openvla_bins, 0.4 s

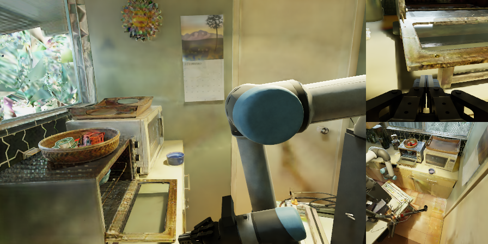R 7 329 579, -92 29 27, 21 -21 95, 1. Camera 496, -4 -98 -21

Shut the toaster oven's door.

121 128 129 128 128 128 1
